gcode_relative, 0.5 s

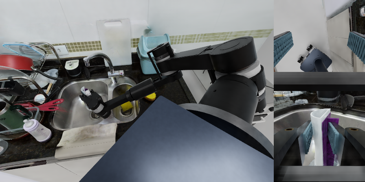R 768 -271 28, 93 -16 -34, -18 -98 -2, 24. L 355 495 425, 31 0 -95, 62 -76 20, 84. Base. Head -50 48. Camera 87 -47 712, 44 -51 -74, -77 -64 -1

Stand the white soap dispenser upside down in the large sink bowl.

T1 G91 G1 X-2.9 Y1.4 Z-26.5 A0.5 B0.1 C0.4 S0.0
